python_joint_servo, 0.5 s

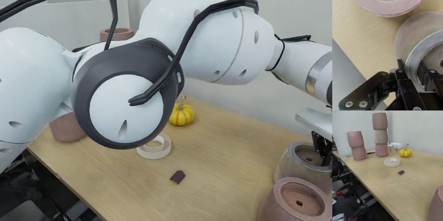R joints -30 52 -12 -57 9 112 -8, 639 -476 139, 4 -7 -100, 54 84 -3, 24. Camera 76 -368 556, 69 50 -52, 59 -81 0
arm.servo_j([-0.517, 0.901, -0.205, -0.987, 0.152, 1.959, -0.134])
arm.gripper.move(0.024)

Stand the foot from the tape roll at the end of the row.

arm.servo_j([-0.524, 0.931, -0.202, -0.972, 0.193, 1.984, -0.165])
arm.gripper.move(0.000)
